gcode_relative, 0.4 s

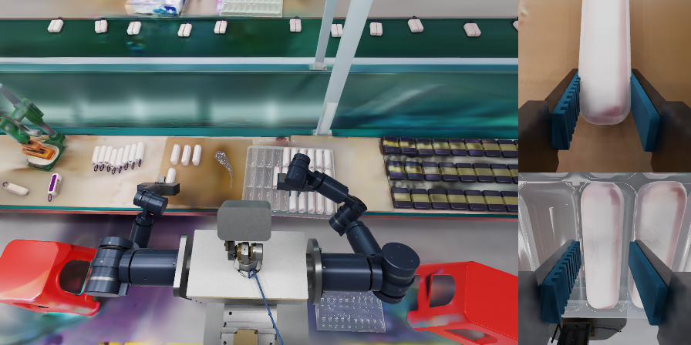R 385 -166 67, 0 0 -100, -4 -100 0, 32. L 443 428 30, 58 -1 -82, -1 -100 0, 28. Camera -129 -46 1243, 47 3 -88, 3 -100 -2

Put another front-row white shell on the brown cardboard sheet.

T1 G91 G1 X1.1 Y-0.7 Z-0.8 A0.4 B-0.4 C0.3 S31.4
T2 G91 G1 X0.9 Y-0.9 Z-0.9 A-0.1 B-0.1 C0.3 S15.3
